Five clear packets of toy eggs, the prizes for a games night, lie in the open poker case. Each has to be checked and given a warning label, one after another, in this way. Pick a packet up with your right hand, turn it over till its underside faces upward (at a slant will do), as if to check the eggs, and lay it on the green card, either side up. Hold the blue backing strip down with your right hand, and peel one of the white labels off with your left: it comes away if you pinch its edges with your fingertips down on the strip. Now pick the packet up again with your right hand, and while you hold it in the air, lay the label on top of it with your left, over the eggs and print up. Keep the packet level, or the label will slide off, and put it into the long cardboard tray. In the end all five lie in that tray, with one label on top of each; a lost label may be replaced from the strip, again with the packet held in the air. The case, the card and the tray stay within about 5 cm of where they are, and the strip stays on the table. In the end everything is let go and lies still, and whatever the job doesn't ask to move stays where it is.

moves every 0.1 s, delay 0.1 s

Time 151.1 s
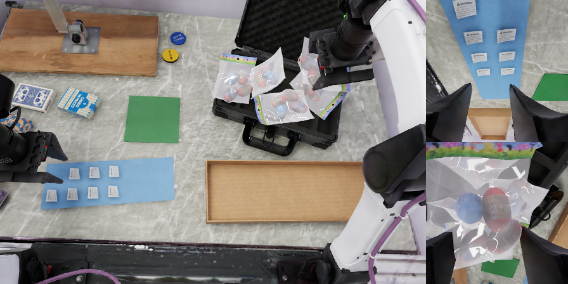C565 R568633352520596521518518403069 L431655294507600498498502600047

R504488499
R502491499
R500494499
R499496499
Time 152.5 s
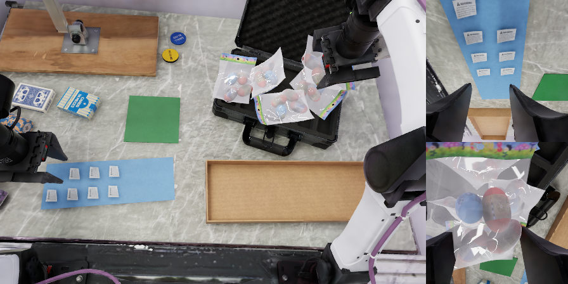C565 R569631352520595522519518404069 L431655294507600498498502600047

hold
hold
R500502501
R500503501
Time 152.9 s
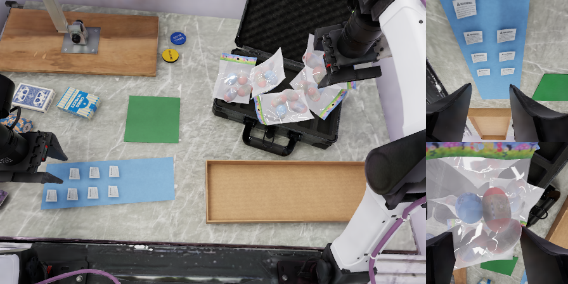C565 R569630352520595523519519404069 L431655294507600498498502600047

R500502501
R500495499504501502500
R500487497509502504500
R500475493516503507500
R501463492522505509500
R501457494526506511500
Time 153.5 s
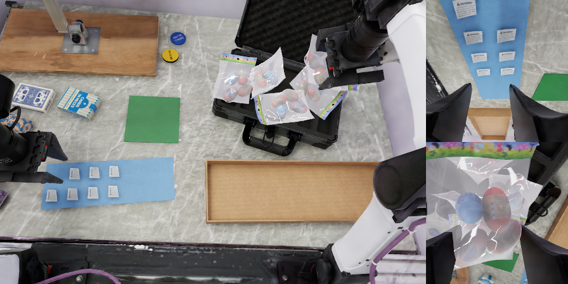C565 R569626349517594530518527405069 L431655294507600498498502600047

R500456498528506511500
R498460501527505512500
R497463503527505512500
R497463505527505512500
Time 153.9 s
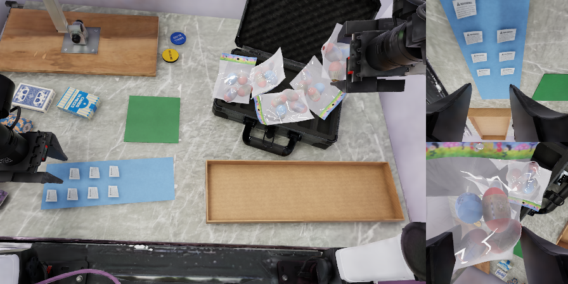C565 R570612343511585552510552415069 L431655294507600498498502600047

R498461505527505512500
R498457505528505513500
R499456505528505513500
R499455505529504513500
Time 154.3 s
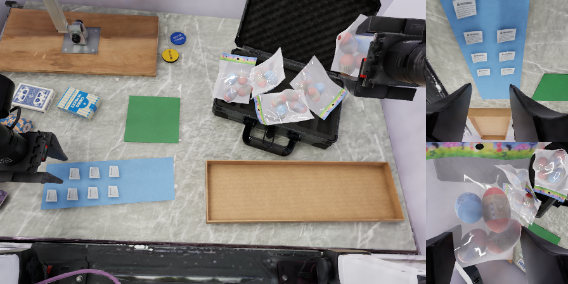C565 R570601339506570571500571430069 L431655294507600498498502600047

R498454505529504513500
R498453506529504513500
R498451506529504513500
R499450505530504513500
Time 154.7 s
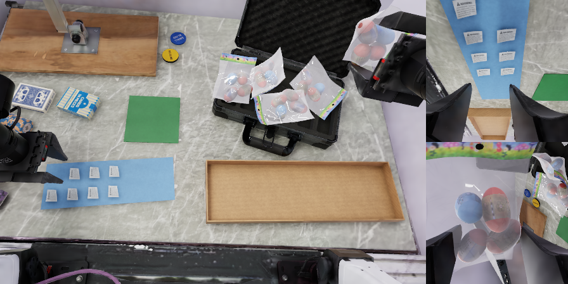C565 R570589335503551586489586450069 L431655294507600498498502600047

R500449504530504513500
R501448503530504513500
R501445502531504513500
R501444502531505513500
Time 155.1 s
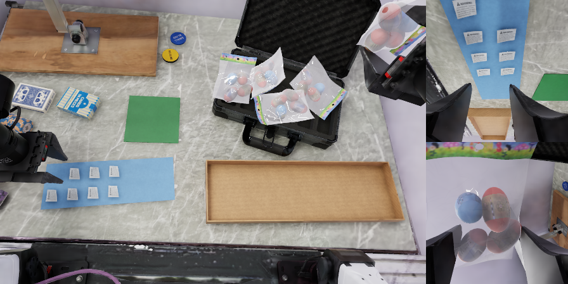C565 R570577332502528596478594473069 L431655294507600498498502600047

R502445501531505512500
R502444500531506512500
R502443498531505513500
R503442496532505513500
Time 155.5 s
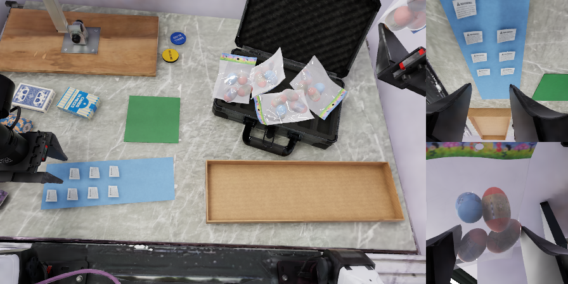C565 R570564329505504600468595498069 L431655294507600498498502600047

R504442494532506513500
R504442492532506513500
R504442491532506514500
R505442489533506514500
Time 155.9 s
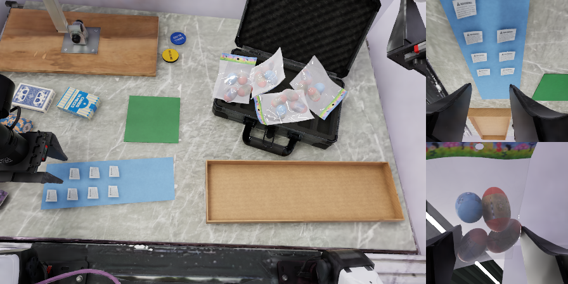C565 R570551326510479597459588523069 L431655294507600498498502600047

R506444488532506514500
R505446488532506514500
R505448488531506514500
R504450487531506514500
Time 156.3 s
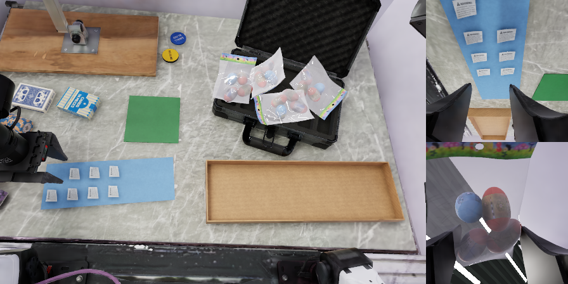C565 R571536321518454587452573548069 L431655294507600498498502600047

R505451486530506513500
R505453485529506511500
R505454483527506510500
R504464484521504507500
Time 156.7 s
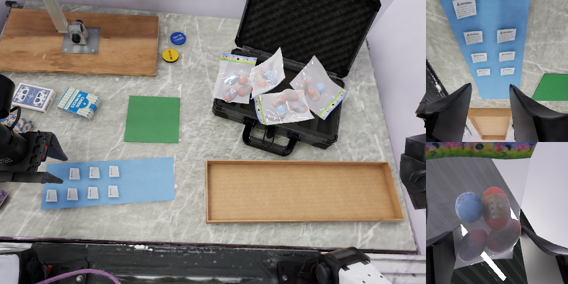C565 R571526321528439574447555565069 L431655294507600498498502600047

R504471481516503505500
R503481486511502503500
R500488494506501501500
R497492499504500500500
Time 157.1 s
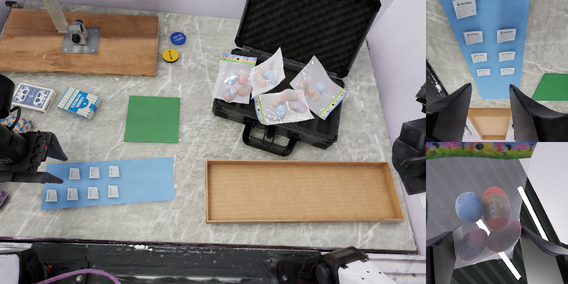C565 R573519316533431564447542573069 L431655294507600498498502600047

R496494502
R496495502
R496499504
R497500504
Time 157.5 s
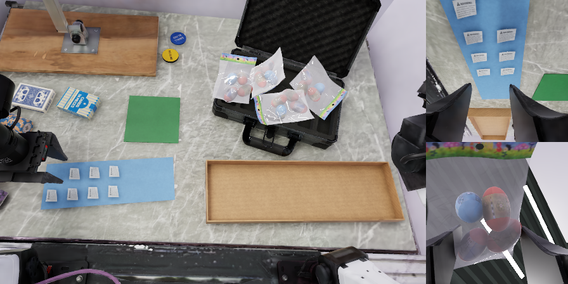C565 R573518316534429562447540575069 L431655294507600498498502600047

R498500502
hold
hold
hold
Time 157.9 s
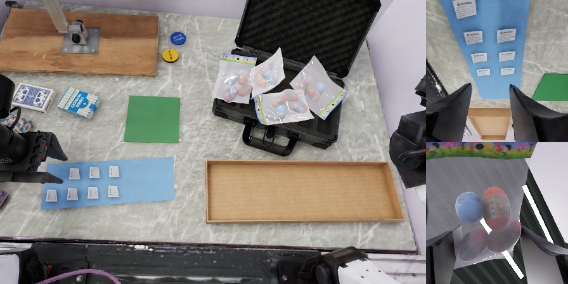C565 R572518316534429562447540575069 L431655294507600498498502600047

R494506501500499496500
R490512502501498492500
R481524505501496486500
R474538509501495480500
R477535509500496483500
R476535506502495481500
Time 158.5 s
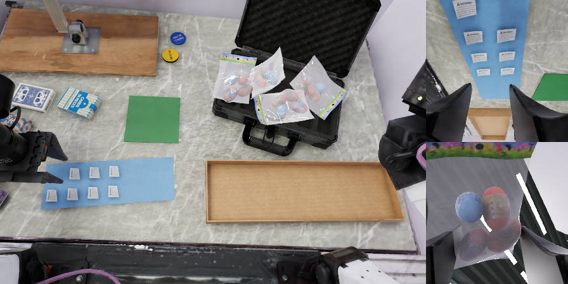C565 R567523318523425563449545573069 L431655294507600498498502600047

R475532502504494480500
R478532502503495482500
R476537505502495480500
R473539505503495479500
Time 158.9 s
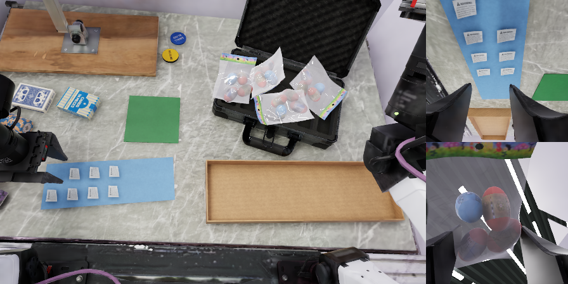C565 R561531319507422562453552571069 L431655294507600498498502600047

R477537506502496481500
R475541508502496480500
R475542506502495479500
R479537504503496482500
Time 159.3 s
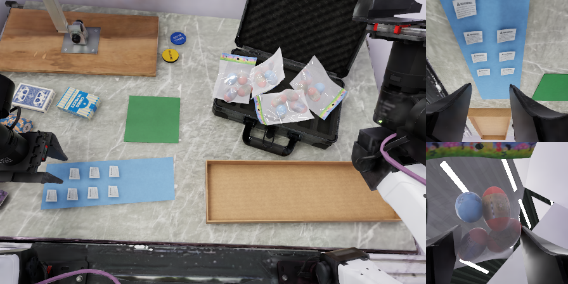C565 R553540321488421560460559570069 L431655294507600498498502600047

R478540505502496481500
R476541504503496480500
R481537503503497482500
R480541505502497481500
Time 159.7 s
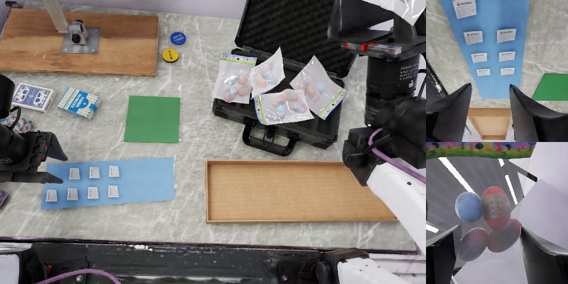C565 R545550323470423557468564570069 L431655294507600498498502600047

R479542505502497480500
R482538504502498483500
R481542506502497482500
R480544507502497481500
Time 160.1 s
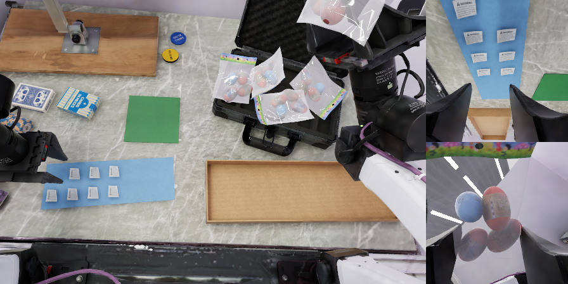C565 R538559324452429552476568570069 L431655294507600498498502600047

R483540506502498483500
R482542506502498482500
R481543505502498481500
R483539505502499484500
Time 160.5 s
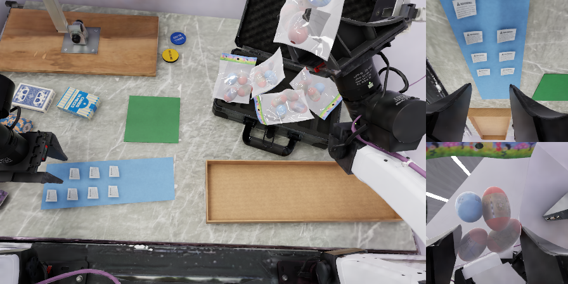C565 R531569326437438547485569571069 L431655294507600498498502600047

R482542507501498482500
R479544508501498481500
R481540508500498483500
R478542509499498482500
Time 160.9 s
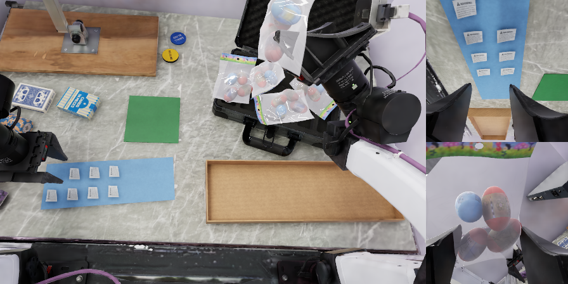C565 R525579327425449542495568573069 L431655294507600498498502600047

R477542511500498481500
R480536510500498483500
R479538512500498482500
R479540512501498480500
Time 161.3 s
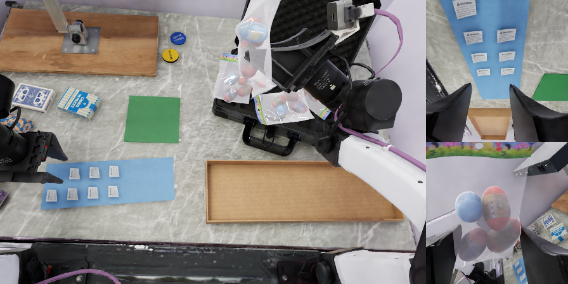C565 R518590328415463537503567574069 L431655294507600498498502600047

R481535511500499483500
R479539512500498481500
R478542512500499480500
R481539512500499482500
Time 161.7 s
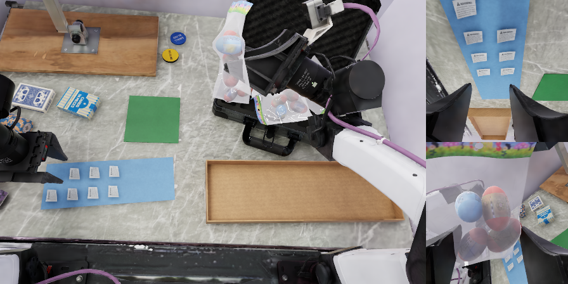C565 R511599330408477532511564576069 L431655294507600498498502600047

R480543511500499480500
R480546512500499479500
R482541511500499481500
R481544510500499479500
